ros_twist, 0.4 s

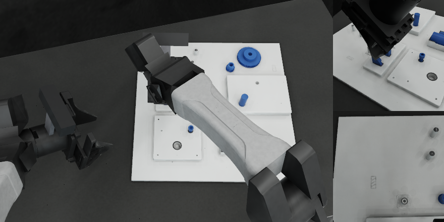R 539 -92 53, 56 -18 -81, -30 -96 1, 28. L 471 76 90, 25 -88 -41, -96 -28 1, 73. Camera 169 6 763, 42 -11 -90, -27 -96 -1

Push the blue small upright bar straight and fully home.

right_twist: {linear: {x: 0.006, y: -0.002, z: -0.024}, angular: {x: 0.00, y: 0.00, z: 0.00}}
right_gripper: {position: 0.028}
left_twist: {linear: {x: 0.000, y: 0.000, z: 0.000}, angular: {x: 0.00, y: 0.00, z: 0.00}}
left_gripper: {position: 0.073}
